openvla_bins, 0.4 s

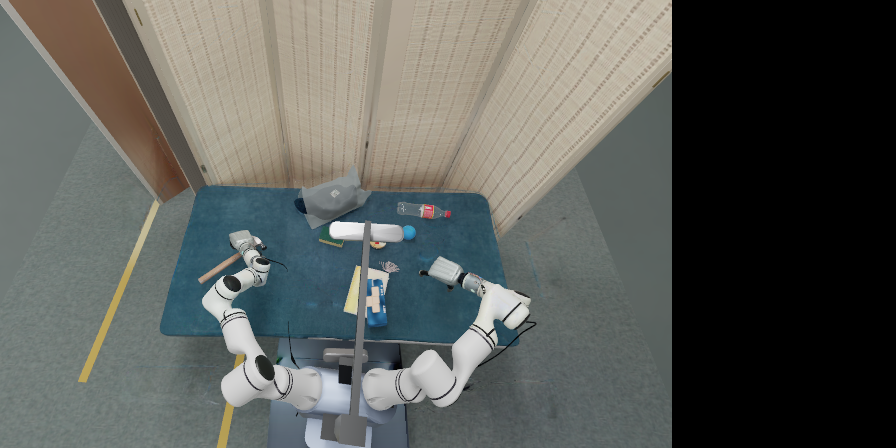R 373 218 1313, -17 69 70, -86 -45 23, 98, tips -42 69 137, -53 157 137, -39 80 76, -54 83 61, -64 75 55. L -373 107 1465, 1 49 87, -40 -80 46, 23, tips -5 91 124, 13 115 145, 18 84 88, 28 75 77, 50 74 67. Camera 1412, 1 -49 -87

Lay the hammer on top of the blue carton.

128 128 128 128 128 128 255 128 128 128 128 128 128 128 128 128 128 128 128 128 128 128 128 128 128 128 128 128 0 128 128 128 128 128 128 128 128 128 128 128 128 128 128 128
